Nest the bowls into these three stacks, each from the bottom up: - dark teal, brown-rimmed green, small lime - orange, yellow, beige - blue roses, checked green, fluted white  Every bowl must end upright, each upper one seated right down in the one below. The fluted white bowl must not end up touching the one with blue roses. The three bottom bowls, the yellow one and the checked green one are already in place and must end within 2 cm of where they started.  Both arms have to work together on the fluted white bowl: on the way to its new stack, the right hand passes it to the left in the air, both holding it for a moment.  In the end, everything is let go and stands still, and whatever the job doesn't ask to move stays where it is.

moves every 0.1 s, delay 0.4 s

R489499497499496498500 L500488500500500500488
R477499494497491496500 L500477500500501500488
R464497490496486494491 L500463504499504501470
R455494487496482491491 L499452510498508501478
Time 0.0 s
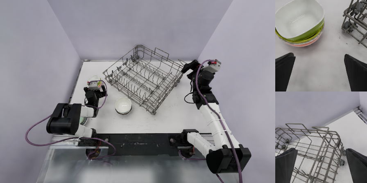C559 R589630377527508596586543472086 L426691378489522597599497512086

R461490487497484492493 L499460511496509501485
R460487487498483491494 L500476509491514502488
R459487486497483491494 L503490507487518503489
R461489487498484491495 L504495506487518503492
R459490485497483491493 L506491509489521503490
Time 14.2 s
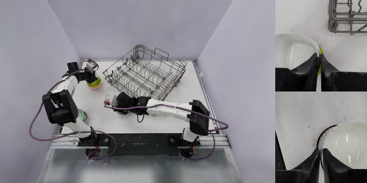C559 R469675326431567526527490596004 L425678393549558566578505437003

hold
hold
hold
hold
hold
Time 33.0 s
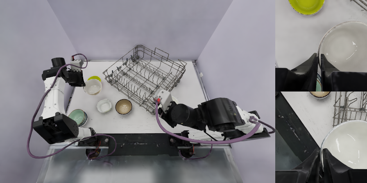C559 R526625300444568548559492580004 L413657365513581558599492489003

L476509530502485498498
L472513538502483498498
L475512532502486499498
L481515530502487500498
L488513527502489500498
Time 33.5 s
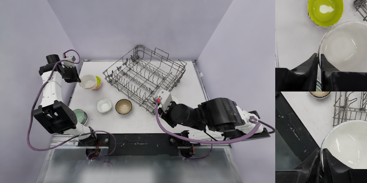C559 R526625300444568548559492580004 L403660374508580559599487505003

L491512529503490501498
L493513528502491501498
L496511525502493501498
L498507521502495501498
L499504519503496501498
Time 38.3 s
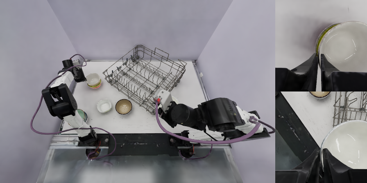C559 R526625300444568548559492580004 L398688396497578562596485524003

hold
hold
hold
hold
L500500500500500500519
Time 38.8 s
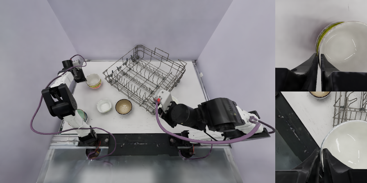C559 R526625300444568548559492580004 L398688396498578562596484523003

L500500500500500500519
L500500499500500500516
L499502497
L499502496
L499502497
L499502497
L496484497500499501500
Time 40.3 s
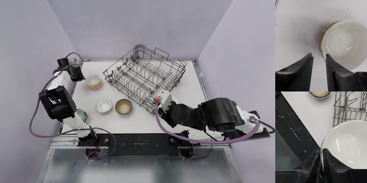C559 R526625300444568548559492580004 L394677391495576565595484526021

L503497460498499497500
L504497460498499497500
L504500453498499496500
L504499460498499497500
L504500461498500497505
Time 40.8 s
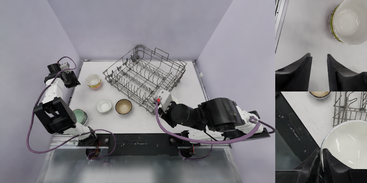C559 R526625300444568548559492580004 L392674376493577564593482532026

L505503459498500496505
L505506453497499495500
L505505460497500495500
L506503461498501496500
L506505461498501496500
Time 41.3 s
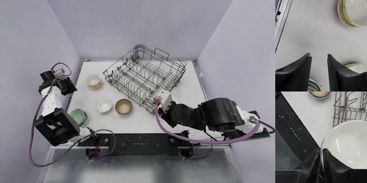C559 R526625300444568548559492580004 L390673361491577563591480537029

L506508453498500495500
L507506461498501495500
L508506462499501495500
L509509462499502494500
L508512455499501494500
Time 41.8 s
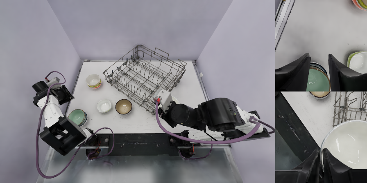C559 R526625300444568548559492580004 L388674345489578562588479542030

L509509464499502494500
L511509467500503494500
L512509470500504494500
L512510469500503494500
L512508473500504495500
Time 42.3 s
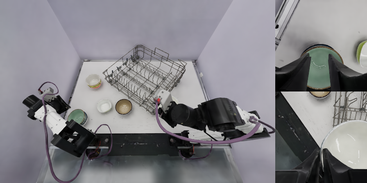C559 R526625300444568548559492580004 L386676328486579560584477549030

L513506481501505495500
L513506486502505495500
L513505489502505494500
L513505492502504494500
L512504494502504494500
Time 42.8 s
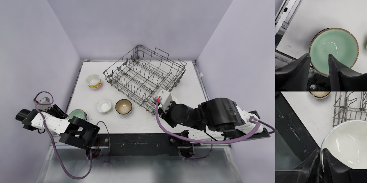C559 R526625300444568548559492580004 L384679315485580559582477552030

L512505495502503494500
L512505495502503493500
L512506495502502493500
L512504498502503493500
L512504501503503493500
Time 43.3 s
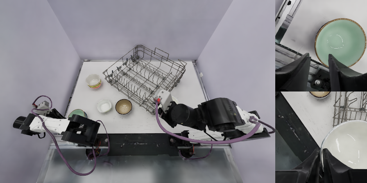C559 R526625300444568548559492580004 L384680310485580559583477551030

L512503503503503493500
L512502504503502493500
L512502504503502493500
L512502504503502493500
L510502503502502494500
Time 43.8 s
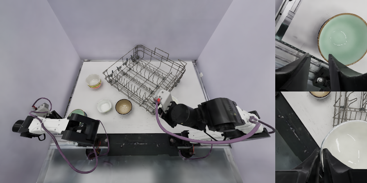C559 R526625300444568548559492580004 L384681308486580558583477551030

L507501502501501496500
L504500501
hold
hold
hold
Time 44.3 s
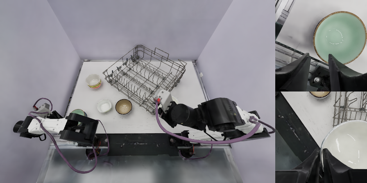C559 R526625300444568548559492580004 L387682308490579560582472550030

hold
L500501499500496500500
L501502498500491499500
L501503497500486498500
L498502495500483499500
L495503494499481499500
L494504493499480499500
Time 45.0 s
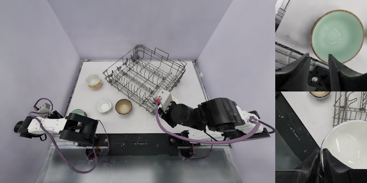C559 R526625300444568548559492580004 L388682308492579560581470550030

L494504493498479499500
L493504492497479499500
L492504491497479500500
L491505490497478499500
L492506489496478499500
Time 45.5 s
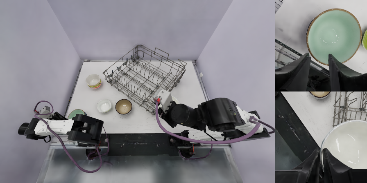C559 R526625300444568548559492580004 L391684308485579560569465563030

L491505489496478499500
L491505489496478500500
L491505489496478500500
L491505489496478500500
L491505488496478499500
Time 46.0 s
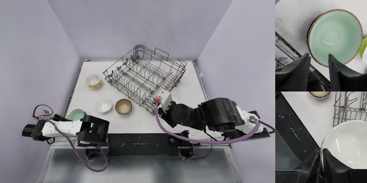C559 R526625300444568548559492580004 L392685307477580556553462576030

L490507490496480500500
L490508491496482500500
L489506493496486502500
L488506494496490503500
L488506496497493504500
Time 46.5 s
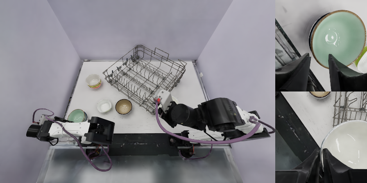C559 R526625300444568548559492580004 L394688305470582549534461586030

L489508498497495504500
L489508499497496505500
L488504498496497505500
L487501497496497506500
L486499496496496506500
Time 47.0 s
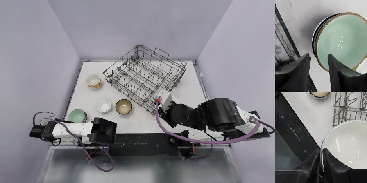C559 R526625300444568548559492580004 L394690304468583546525461589030

L486498495497496506500
L487499495497497505500
L488499495497497505500
L490499496497497504500
L492499497498498503500
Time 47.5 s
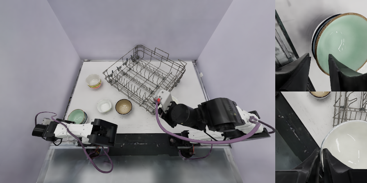C559 R526625300444568548559492580004 L394692305467583545525461589030

L496499498
L498499500
hold
hold
hold
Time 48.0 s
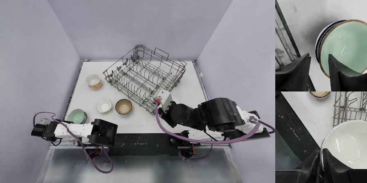C559 R526625300444568548559492580004 L391692304462583542524464590030

hold
L501499501500500500470
L501499501500500500470
L501499500500500500482
hold
hold
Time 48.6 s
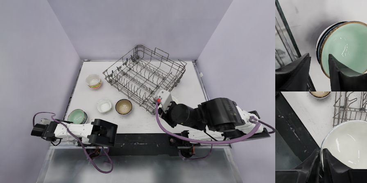C559 R526625300444568548559492580004 L391692304462583542524465591019

hold
L497491500500500501497
L494482500500500503497
L495476500
L495470501501500503497
L499471502501501501497
L503473502502501499497
L503481502
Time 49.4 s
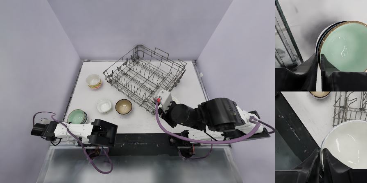C559 R526625300444568548559492580004 L391691304462583541524465591004

L502487502
L501492503
L500492503
L498492503
L497491503
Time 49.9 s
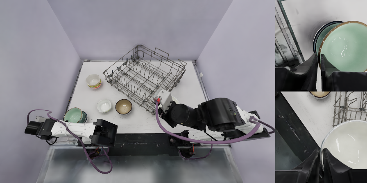C559 R526625300444568548559492580004 L391683303461583541524466591004

L496492503
L497494504
L499497504
L500498504
L500499503
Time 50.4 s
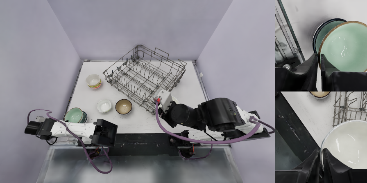C559 R526625300444568548559492580004 L391682303461583540524467591004

hold
hold
hold
hold
hold
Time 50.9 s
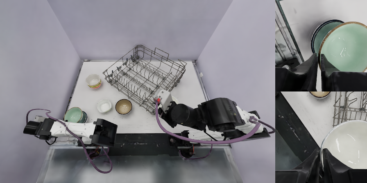C559 R526625300444568548559492580004 L391681304461582542525465590004

L503487502499502500497
L506474504499505500497
L516471510500511501497
L527478514499516500497
L541490519499522498497
L548494520499525497497
L547493520499526499497
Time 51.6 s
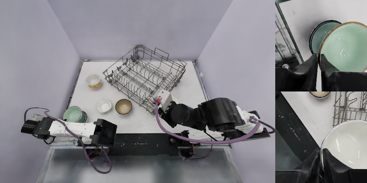C559 R526625300444568548559492580004 L390676305460581544527465590004

L545492520499526499497
L544494520499525499497
L541495518498523499497
L538498517498520500497
L534498516498518502497
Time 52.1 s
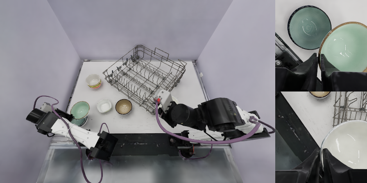C559 R526625300444568548559492580004 L405670314476579556558466574004

L531499518499517503497
L527498521500517505497
L525498525502516505497
L524499528502517505497
L524499530504517505497
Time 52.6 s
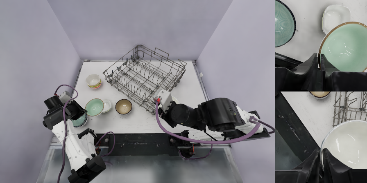C559 R526625300444568548559492580004 L423668322500580560580464548004

L525499532505518506497
L526499533507518505497
L528499534508519505497
L529500535508520504497
L531501535509522504497
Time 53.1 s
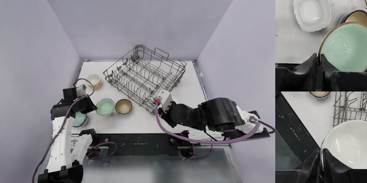C559 R526625300444568548559492580004 L439670329521581554592465517004

L533501535510524504497
L535501535510525502497
L535502533510525501497
L534504531510524500497
L528514525509520500497
